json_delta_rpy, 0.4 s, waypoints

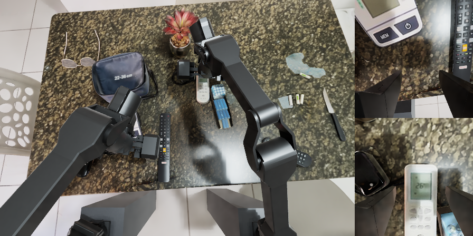R 511 -83 48, 28 1 -96, -2 -100 -2, 59. L 246 146 103, -2 0 -100, -10 -99 0, 45. Camera 178 -3 655, 28 2 -96, 0 -100 -2

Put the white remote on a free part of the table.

{"right": {"position": {"x": 0.3, "y": 0.2, "z": -25.7}, "rotation": {"roll": -0.7, "pitch": 2.1, "yaw": 0.0}, "grip": 0.53}, "left": {"position": {"x": -2.5, "y": 112.1, "z": -0.3}, "rotation": {"roll": 0.5, "pitch": -0.1, "yaw": -0.6}, "grip": 0.72}}
